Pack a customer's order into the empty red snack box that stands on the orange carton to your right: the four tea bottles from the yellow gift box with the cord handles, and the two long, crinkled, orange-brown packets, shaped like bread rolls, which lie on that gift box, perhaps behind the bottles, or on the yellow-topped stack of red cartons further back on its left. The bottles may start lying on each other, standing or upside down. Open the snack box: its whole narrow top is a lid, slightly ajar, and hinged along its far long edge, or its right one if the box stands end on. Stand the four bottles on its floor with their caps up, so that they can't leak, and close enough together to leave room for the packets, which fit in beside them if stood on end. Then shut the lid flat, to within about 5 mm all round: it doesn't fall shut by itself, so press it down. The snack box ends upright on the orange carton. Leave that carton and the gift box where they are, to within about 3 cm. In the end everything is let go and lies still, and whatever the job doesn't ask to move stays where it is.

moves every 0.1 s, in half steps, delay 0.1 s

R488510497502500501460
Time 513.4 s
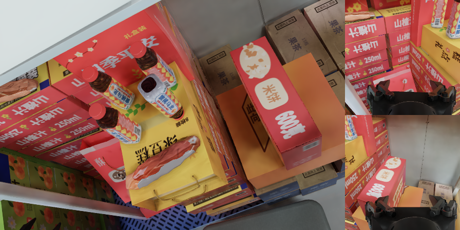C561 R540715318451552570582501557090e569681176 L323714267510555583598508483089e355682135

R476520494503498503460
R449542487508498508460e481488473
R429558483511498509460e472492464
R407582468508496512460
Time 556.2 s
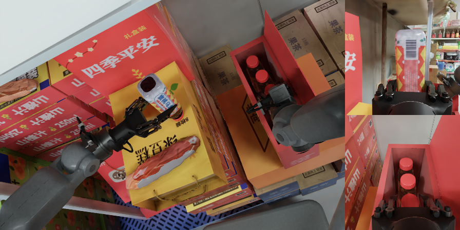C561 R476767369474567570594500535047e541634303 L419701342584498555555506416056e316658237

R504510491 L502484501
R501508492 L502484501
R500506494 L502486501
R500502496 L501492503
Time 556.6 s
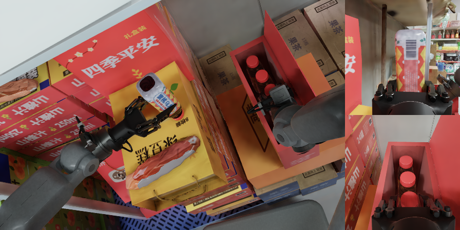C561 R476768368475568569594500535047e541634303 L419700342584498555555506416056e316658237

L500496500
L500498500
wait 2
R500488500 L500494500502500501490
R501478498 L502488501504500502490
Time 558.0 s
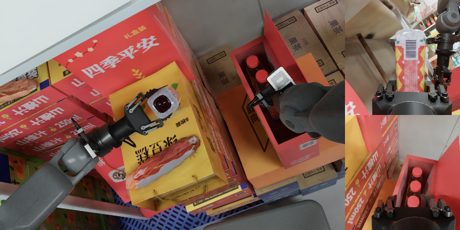C561 R476733354462576552579497562055e556611274 L424694341589493545537569438056e316659238

R500354480499460491500e530464398 L513496501558502527490
R500356480499460491500e516468411 L517498501558502527490
R493358480498462495500 L522496500559502525490
R494362482499462491500 L523496501562504524490
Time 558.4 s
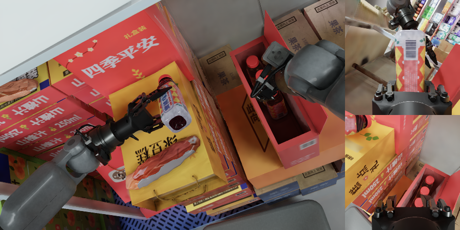C561 R476708346453581534556498583055e558602258 L427693341592493539518595475056e317662239

R485364485499462491500e446442462 L524496504562504524490e505524515
R477368488498460490500e439446481 L526496506560502523490
R470372494497460486500 L527492507561502521490
R458376497496462488500 L530492506563502520490
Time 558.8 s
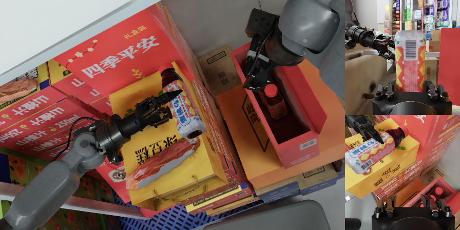C561 R472682340451586516529499596055e548594253 L433692341595494532499598519056e318666243

R452388501498464490500 L534494508563502520490
R450400505497468492500e410464528 L536494507563502520490
R463430506499478493500e424472520 L541492506564504518490
R477456508500486494500 L543494507564504518490
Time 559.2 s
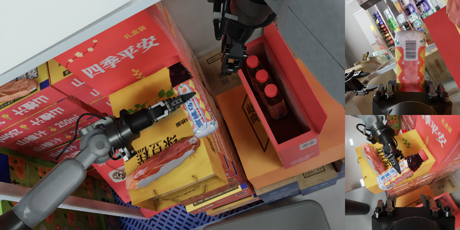C561 R464662339453588502507501600055e536588257 L441690341596496526486577562056e321667249

R490482504500492496500 L544494508566504519490e525488545
R496494505 L544492508566506519490e526484546
L547496507566506519490
L546496509567504517490
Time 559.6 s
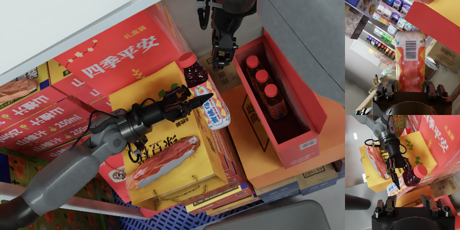C561 R463660339455589500504502600055e531586258 L451689341598499521481537591056e326665257

Re486492492 L543498507562504517490
Re484492491 L538496507556504517490
L527494507541504511490
L517494505526502506490
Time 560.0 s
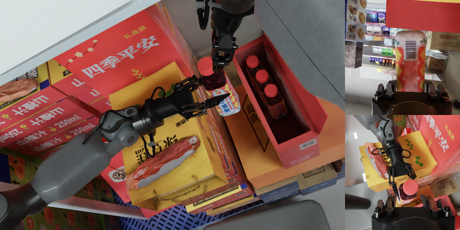C561 R463660339455589500504502600055e529586258 L459689341598504518482498598056e330664264

L505498504513500501490
L501496503
hold
hold
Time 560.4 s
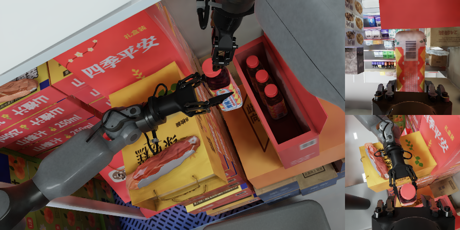C561 R463660339455589500504502600055e529586257 L460688342598504518482493598056e332663265

hold
hold
hold
hold
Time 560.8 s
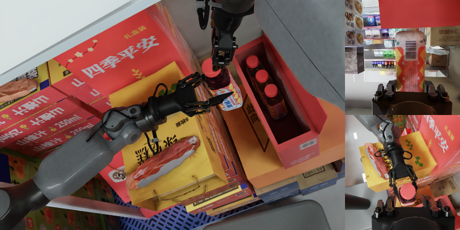C561 R463660339455589500504502600055e529585257 L460688342598503518482493598056e332663265

hold
hold
R493514501
R487528501
R480548496500500500500
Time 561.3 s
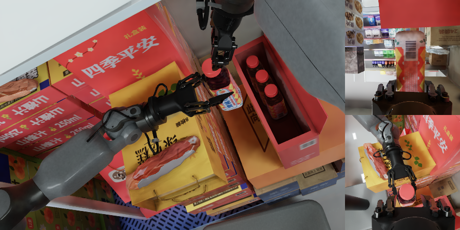C561 R462662340455589501504501600055e529586258 L460688342598503518482492598056e332663265

R474560496
R479552493
R485540494
R493520497499500502460
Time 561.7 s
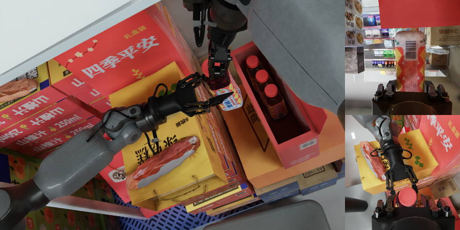C561 R458671340455589502505500600055e529586260 L460688342598503518482492598056e332663265

R497510497499500502460
R499502497500500500460
R498502499500500500462
R498502499500500500462
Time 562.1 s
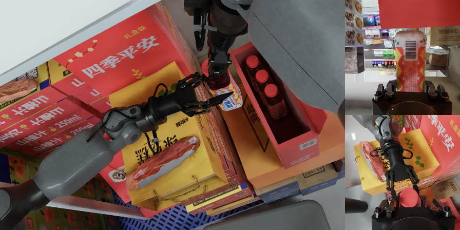C561 R457672340454589502505501600039e529586260 L460688342598503518482492598056e332663265

R500502500500500500462
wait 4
L501500498500500500528
L501500498500500500529
L501500498499500502525
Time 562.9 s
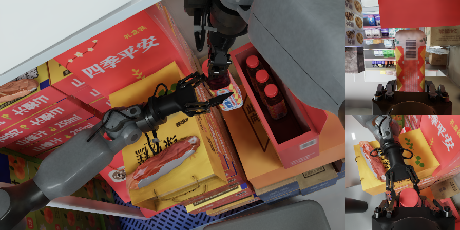C561 R457673339455589501505501600039e529586260 L460687341598502518482492598076e332663265

R499494502 L497508501499500502508
R499494502 L497508501
R499494502 L497510501
R500496500 L497506501
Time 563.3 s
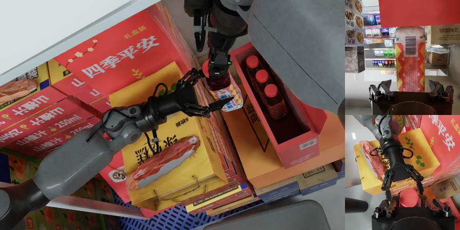C561 R457673339454589501505501600039e529586260 L460688341598503518482492598083e332663265

hold
L496502500
L494502500
L478502495
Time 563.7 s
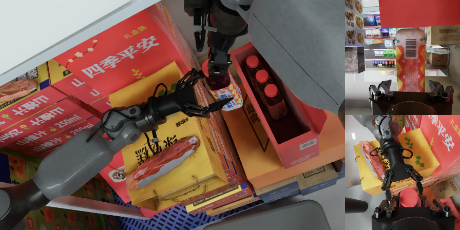C561 R457672340454589502505501600039e529586260 L460688341598503518482492598083e331663264

R500502500 L463500491
R514518504500502500490 L440496483493498497500
R527534509500506500490 L430490475485496494500
R550562515497510501490 L429484468469492487500
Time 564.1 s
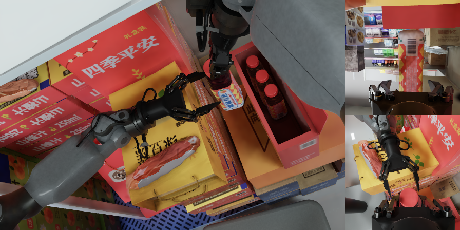C561 R460675341454589503507500600039e531587260 L448688339598502520480498598083e325663256

R564578518497512501490 L436476460456492480500
R577596519497514501490 L441472454450490475500
R577600517497516503490 L441468454444488472500
R572594515495514502490 L445470451441490471500
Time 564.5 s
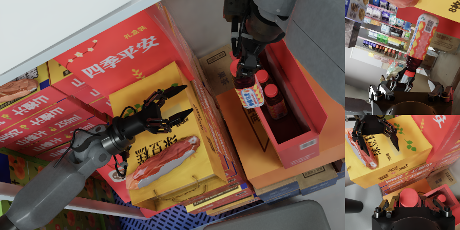C561 R473691346454588508516500599039e539591263 L433683333595494529475537589083e317663239

R566586514495512502490 L445472451441490471500
R546562510497510501490e545534517 L445480451441492471500
R531544504497506501490e541530511 L445482451441494471500
R507518499 L444488453440496473500
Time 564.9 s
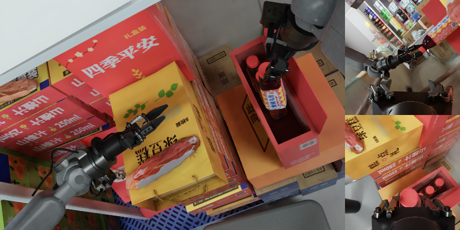C561 R484704348454588509523502597039e546597265 L420680325591490540482577561083e312664218

R498508499 L442490452441498471500
R498504499 L441496454439500470500
L439502455439502470500
L437502454440502468500
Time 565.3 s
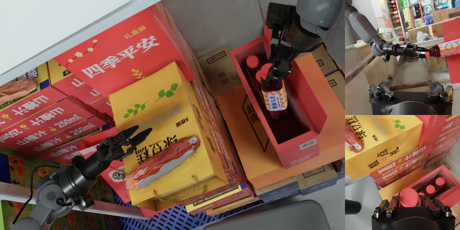C561 R484705348453588509524503597039e548598266 L407680316589490545502598520083e312665198

L434506455438502467500
Re511508500 L436508456438504467500
Re511508500 L433508459439502470500
L428506459439502470500
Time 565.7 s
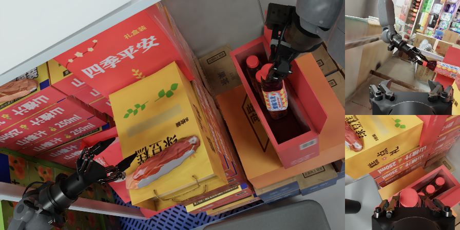C561 R484705348453588509523503597039e548599266 L394684307587491549525593472083e315668183

L430506455440504466500
L428508459440502466500
L427510461439502470500e521524459
L428510459439502470500e519522465
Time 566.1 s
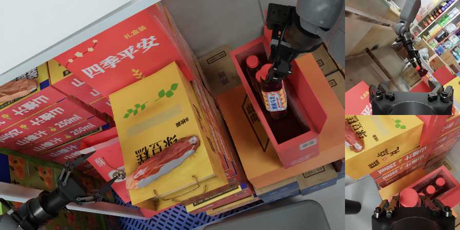C561 R483705348453588509523503597039e549599266 L381687297587493550543562434083e319673172

L427506461438502467500
L431508463441502471500
L436508467448500474500
L453506478464500483500
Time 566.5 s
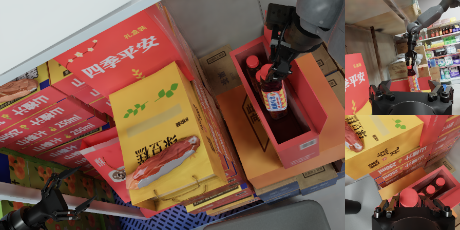C561 R484705348454588509523503597039e549599266 L368689288586496550550518415083e322675168

L469504487477500488500
L487500495489500495500
L496500498
hold
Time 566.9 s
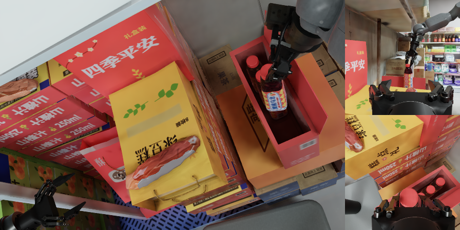C561 R484705348454588509523503597039e549599266 L364689286586497551551506414083e322674167

hold
hold
R500510500503500499490
R500520500
R500544496500510500490
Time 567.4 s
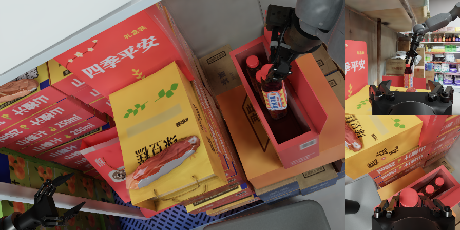C561 R483707348454588510523501597039e549600267 L364689286586497551551507414083e323674166

R503564497500520500490
R503578493498534499490
R501578492498544499490
R500580489497550501490
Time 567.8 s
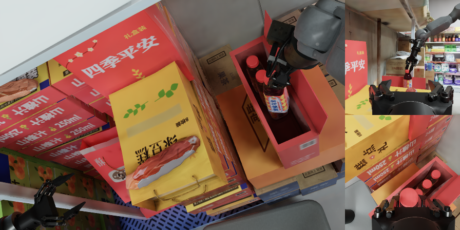C561 R484720350459588522546499589039e551602269 L364689286586497551551507414083e323674166

R500580489497552501490
R498580488496550500490e482508534
R496580490496550500490e469506543
R499580491498550499490
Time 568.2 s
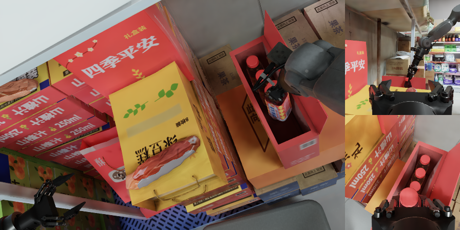C561 R483735350469588536577501564039e550606275 L364689286586497551551507414083e323674166

R499582491498550499490
R498584488496550498490
R498584490496550498490
R496582494496542498490e479562571
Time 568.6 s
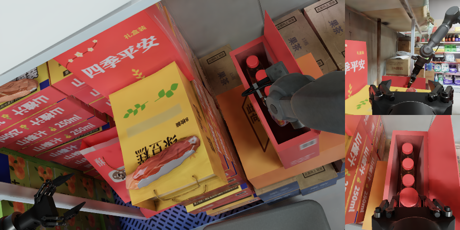C561 R483750351485588545596501529039e544612286 L364689286586497551551507414083e323674166

R495580496496536498490e491576568
R491574505497524501490
R489570511499510502490
R495558513e505564535
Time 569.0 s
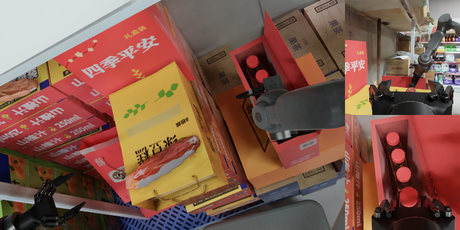C561 R482765352493588546599502511039e541623297 L364689286586497551551507414083e323674166

R496548509e516562524
R498532506
R498520504
R498508504500500500514
